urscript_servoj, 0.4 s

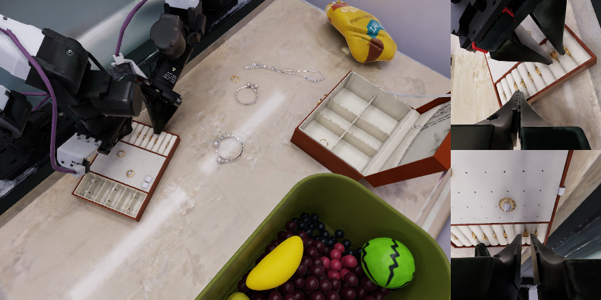R joints 38 80 39 -50 0 108, 143 -149 36, -1 -1 -100, -94 -35 1, 12. L joints -62 109 35 49 16 48, 194 -96 40, 17 -89 -41, -80 12 -59, 0. Camera 543 -255 622, -30 34 -89, 75 66 0
servoj([0.6671, 1.3967, 0.6831, -0.8649, 0.0085, 1.8812]) # right
rq_move(219) # right
servoj([-1.0838, 1.8959, 0.6098, 0.8506, 0.2728, 0.8392]) # left
rq_move(255) # left

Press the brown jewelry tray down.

servoj([0.6669, 1.4063, 0.6656, -0.8349, 0.0082, 1.8872]) # right
rq_move(218) # right
servoj([-1.0830, 1.8958, 0.5785, 0.8577, 0.2741, 0.8393]) # left
